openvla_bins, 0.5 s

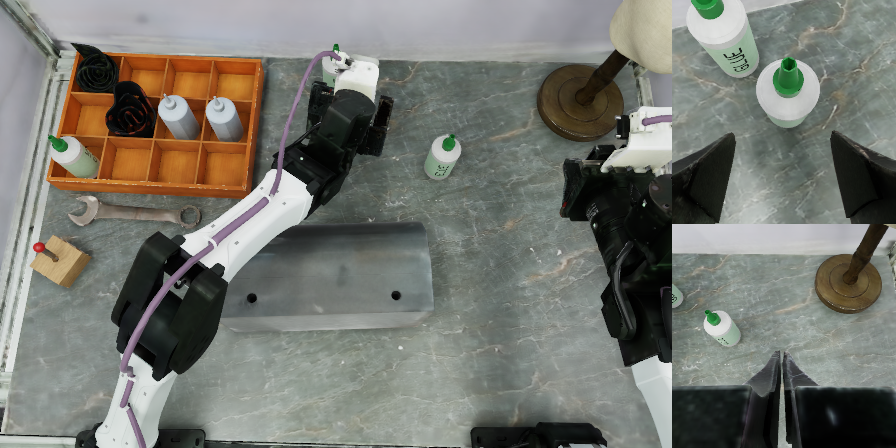R 311 -79 654, 1 -79 62, 100 0 -1, 0. L 27 -182 869, 21 -65 73, 97 24 -7, 77. Camera 866, 0 -29 -96

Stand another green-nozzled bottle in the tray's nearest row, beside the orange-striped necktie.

128 128 128 128 128 128 0 138 117 142 129 128 128 234
